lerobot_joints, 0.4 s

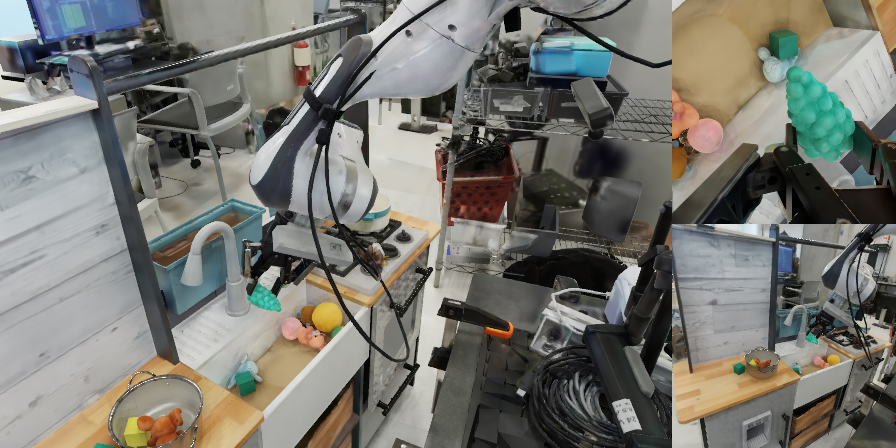R joints -25 55 16 -99 32 169 -2, 692 -109 95, 35 23 -91, 64 65 41, 44. Camera 279 464 635, 36 -79 -50, -91 -42 0
{"j1.pos": -25.0, "j2.pos": 55.4, "j3.pos": 16.2, "j4.pos": -99.3, "j5.pos": 32.1, "j6.pos": 168.6, "j7.pos": -2.4, "grip.pos": 50}

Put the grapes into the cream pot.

{"j1.pos": -27.6, "j2.pos": 48.4, "j3.pos": 10.2, "j4.pos": -100.9, "j5.pos": 28.5, "j6.pos": 164.3, "j7.pos": -4.5, "grip.pos": 5}
